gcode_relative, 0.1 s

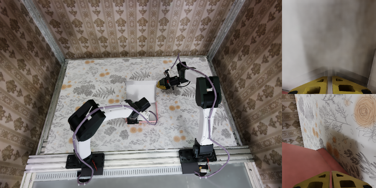R 429 -126 81, 1 89 -45, -4 -45 -89, 0. L 244 47 15, 28 3 -96, -96 2 -28, 0. Camera -146 25 935, 52 -3 -86, -5 -100 1

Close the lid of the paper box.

T1 G91 G1 X-1.2 Y0.0 Z0.7 A0.0 B0.2 C-0.1 S0.0
